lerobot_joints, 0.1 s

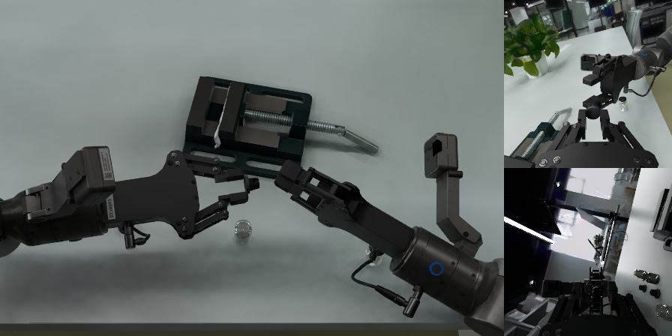R joints 27 37 -48 -73 112 29 37, 506 -61 126, 48 86 17, 26 5 -96, 33. L joints -60 34 94 -60 -67 -43 -44, 496 -6 122, 17 -99 3, -95 -17 -26, 18. Camera 155 8 735, 51 -4 -86, -1 -100 4
{"right_j1.pos": 27.2, "right_j2.pos": 36.9, "right_j3.pos": -48.1, "right_j4.pos": -73.0, "right_j5.pos": 111.7, "right_j6.pos": 29.2, "right_j7.pos": 37.1, "right_grip.pos": 46, "left_j1.pos": -59.5, "left_j2.pos": 34.2, "left_j3.pos": 93.6, "left_j4.pos": -59.9, "left_j5.pos": -66.6, "left_j6.pos": -42.8, "left_j7.pos": -44.1, "left_grip.pos": 24}

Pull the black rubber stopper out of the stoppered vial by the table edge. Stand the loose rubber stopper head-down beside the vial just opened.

{"right_j1.pos": 26.6, "right_j2.pos": 36.7, "right_j3.pos": -47.3, "right_j4.pos": -73.1, "right_j5.pos": 111.3, "right_j6.pos": 29.5, "right_j7.pos": 36.9, "right_grip.pos": 45, "left_j1.pos": -59.5, "left_j2.pos": 34.2, "left_j3.pos": 93.6, "left_j4.pos": -59.9, "left_j5.pos": -66.6, "left_j6.pos": -42.8, "left_j7.pos": -44.1, "left_grip.pos": 18}
